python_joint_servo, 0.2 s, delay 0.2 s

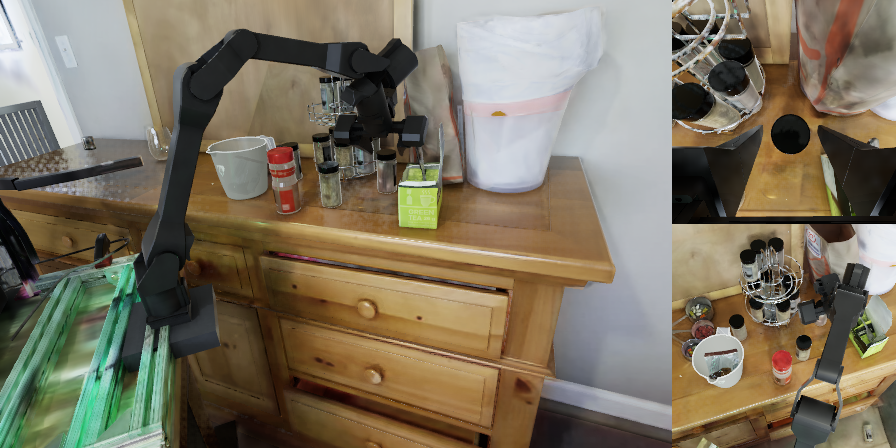R joints 11 115 102 -46 -22 -31, 481 155 93, 40 45 -80, 74 -67 -1, 64. Camera 134 -593 347, 25 85 -46, 94 -32 -9
arm.servo_j([0.186, 2.014, 1.783, -0.802, -0.381, -0.538])
arm.gripper.move(0.064)

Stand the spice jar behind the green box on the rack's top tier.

arm.servo_j([0.189, 2.020, 1.765, -0.777, -0.379, -0.531])
